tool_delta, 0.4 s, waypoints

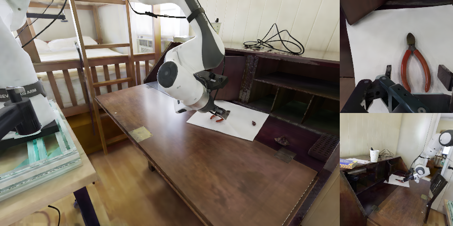R 198 326 608, 60 62 51, 64 1 -77, 75. Camera 354, 0 47 88, 100 0 0

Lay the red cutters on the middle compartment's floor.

R487504519501501497499
